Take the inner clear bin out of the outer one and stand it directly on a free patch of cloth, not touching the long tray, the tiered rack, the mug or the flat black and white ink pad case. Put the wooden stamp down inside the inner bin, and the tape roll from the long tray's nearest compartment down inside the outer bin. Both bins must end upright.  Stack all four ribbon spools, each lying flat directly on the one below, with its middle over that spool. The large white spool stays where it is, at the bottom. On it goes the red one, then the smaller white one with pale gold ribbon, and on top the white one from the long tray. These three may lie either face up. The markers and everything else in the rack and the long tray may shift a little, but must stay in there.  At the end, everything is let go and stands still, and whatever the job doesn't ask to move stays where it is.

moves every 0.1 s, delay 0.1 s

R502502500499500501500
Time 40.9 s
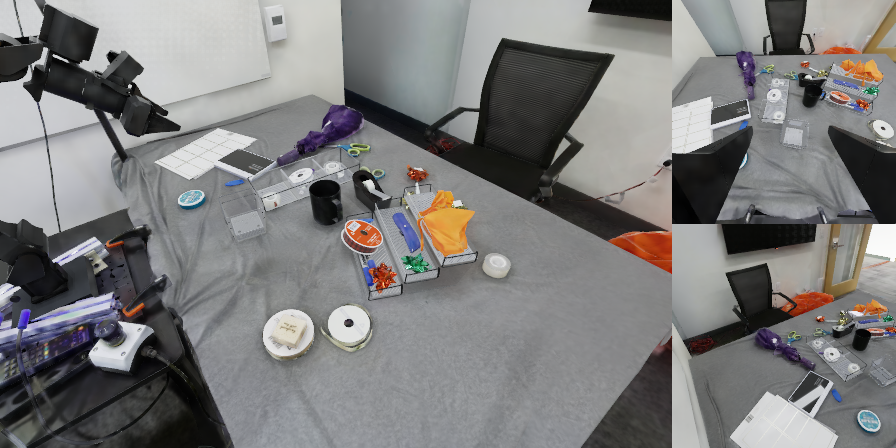C541 R413570415562564545559501419086

R507506501498501504500
R513512503496501507500
R519520503494502511500
R524528502492502514500
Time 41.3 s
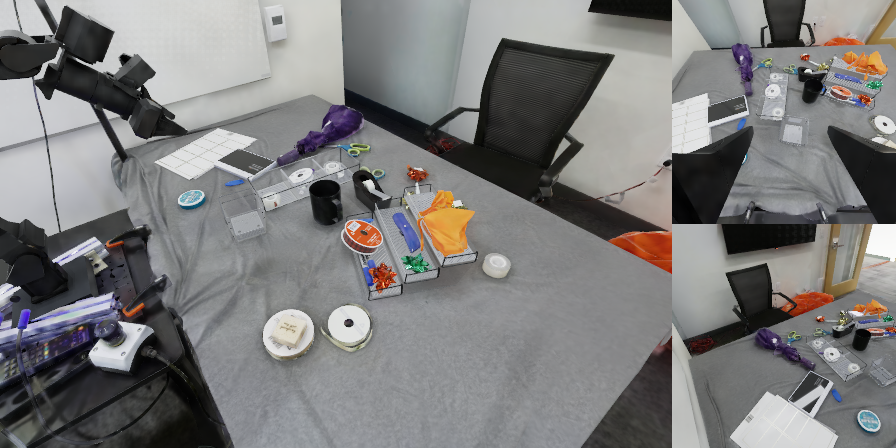C541 R418575416556572541557502418086

R527533501491503516500
R529538500491503518500
R529544498490503520500
R527548495491503521500
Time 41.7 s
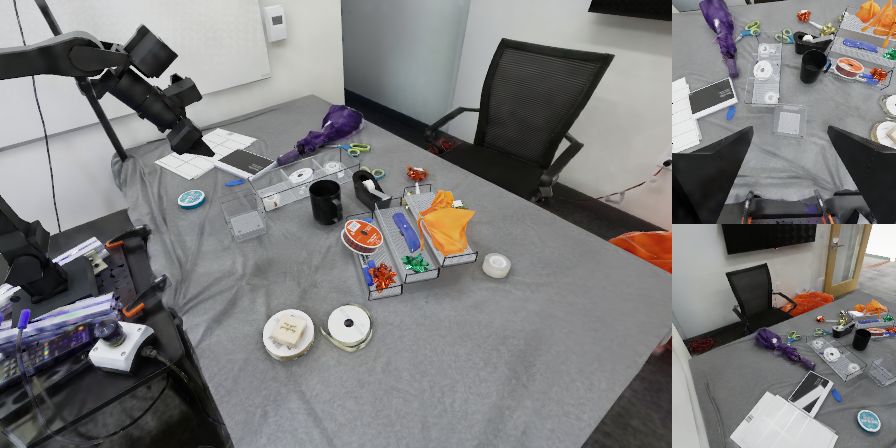C541 R429590416537588529553505415086

R524549493492504521500
R521549491493504521500
R517547490493504519500
R512542490494503517500
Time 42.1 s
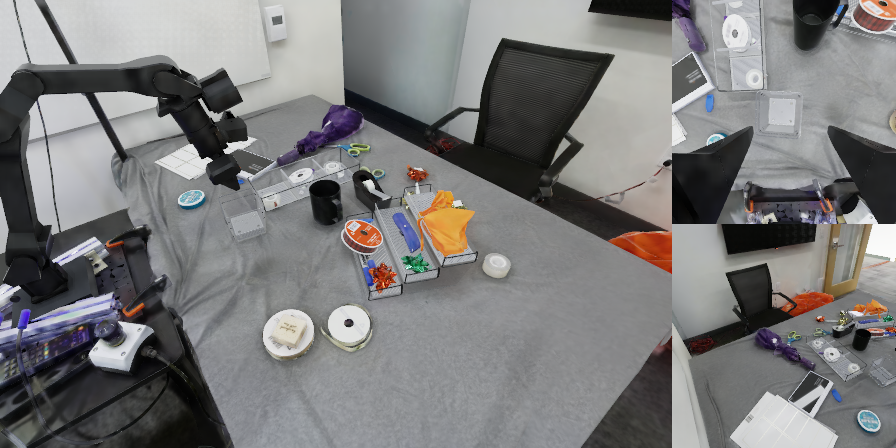C541 R437610412511598517545510411086

R508536491496503514500
R506526493497502510500
R504515495499501506500
R502505498
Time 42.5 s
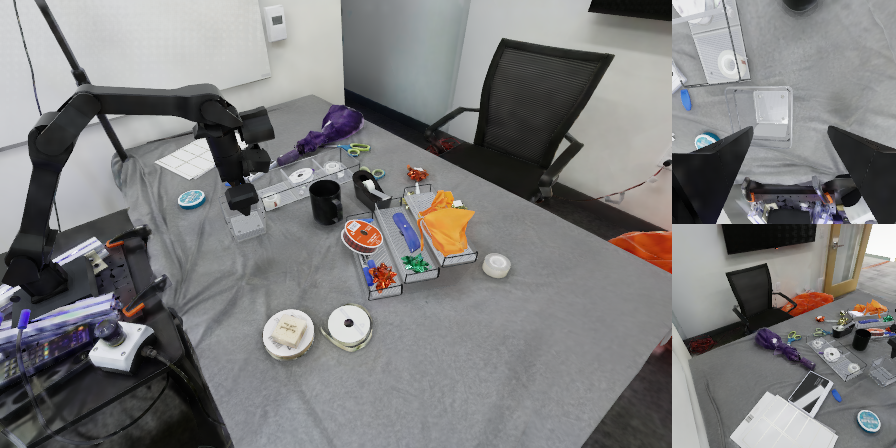C541 R439621409496599512541513410086

hold
hold
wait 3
R500504500500500500485
R498507501499500500485
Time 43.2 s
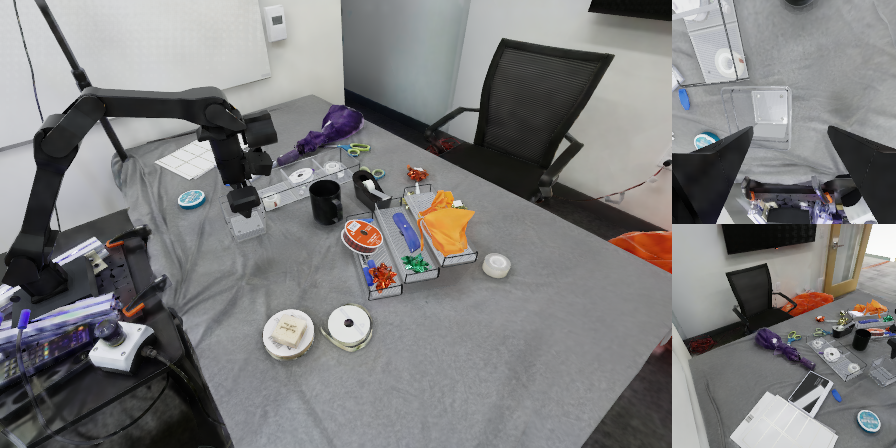C541 R439621409496599513541513410077

R498509500499499501479
R498509500500499501491
R498509500500499501477
R498510499499500500493
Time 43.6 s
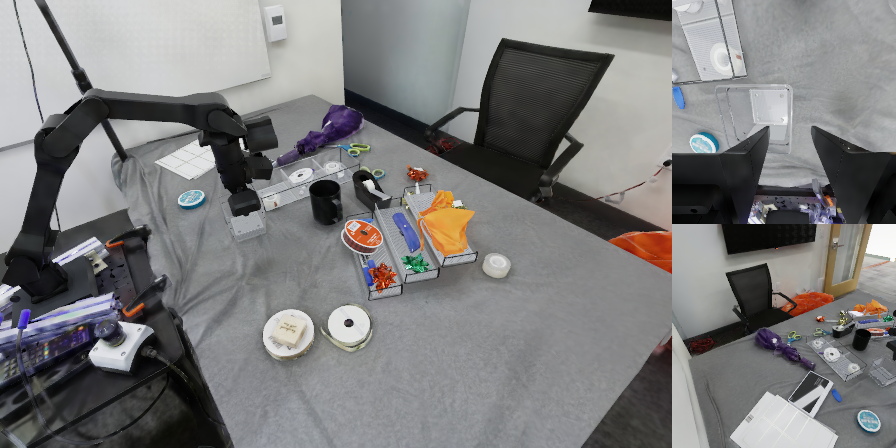C541 R438625409495599512542513410049

R498509500499500500477
R498511500500500500493
R499510501500500500481
R500511501
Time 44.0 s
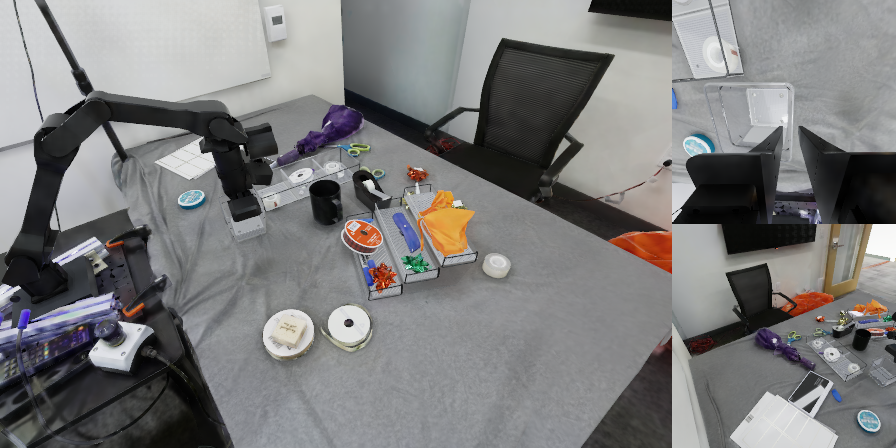C541 R437629410495599512542513410021

R500505501500500500479
R500502500500500500492
hold
hold
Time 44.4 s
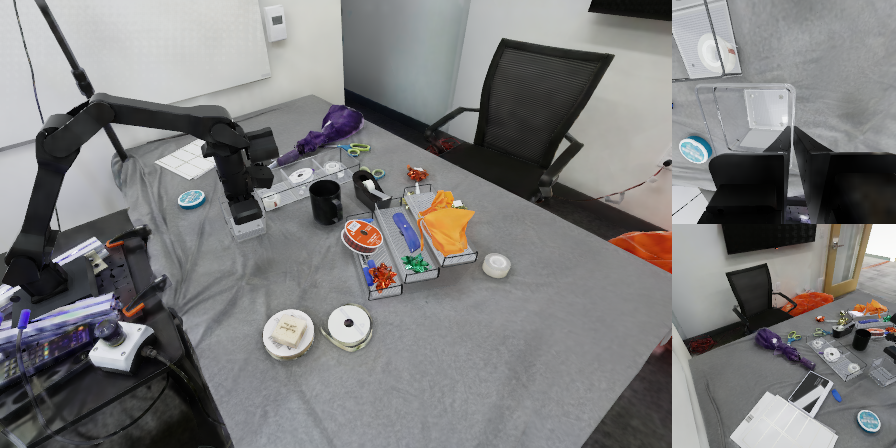C541 R437630410495599512543513410000

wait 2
R499484499
R499469499
R499454494500503500500
R498449487500505500500
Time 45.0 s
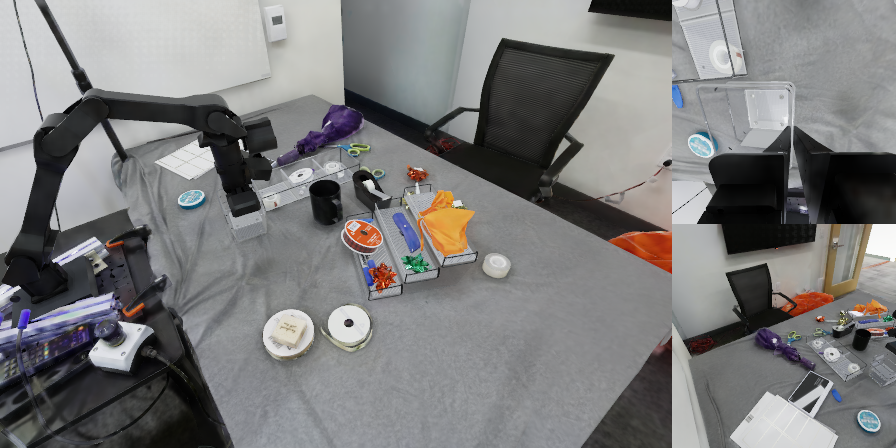C541 R437620409494599511542513410000

R497454471501511499500
R497462458501516497500
R497471457501517498500
R497473462501515498500
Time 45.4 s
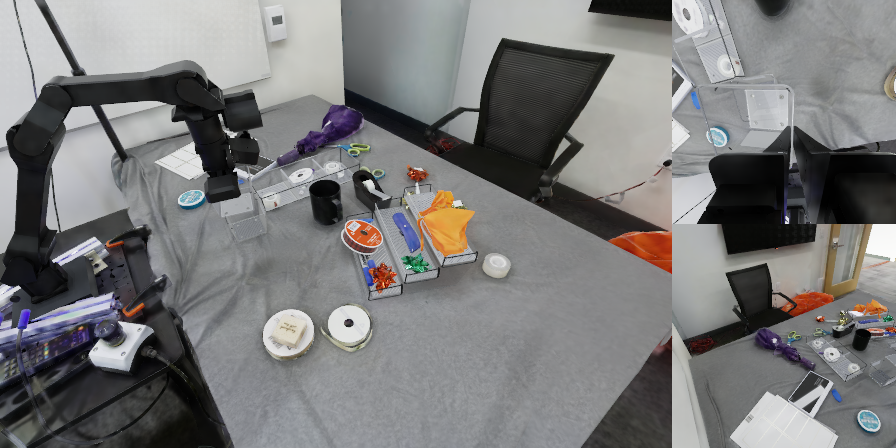C541 R437604395499599513524513404000

R498485480501509499500
R499494493500503500500
hold
hold
